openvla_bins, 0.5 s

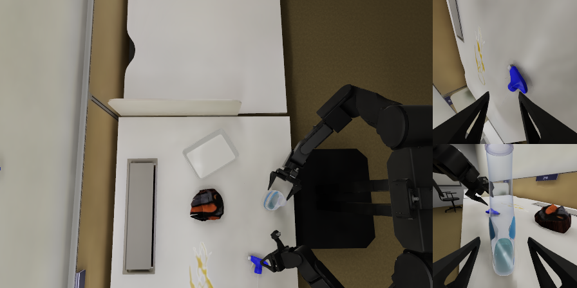R 261 207 1266, -51 85 -13, -86 -50 8, 84. L 201 465 1202, -64 36 68, 70 -11 71, 51. Camera 1367, 1 -17 -98

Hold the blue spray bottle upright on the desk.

133 83 120 142 143 139 216 98 108 98 173 124 72 155
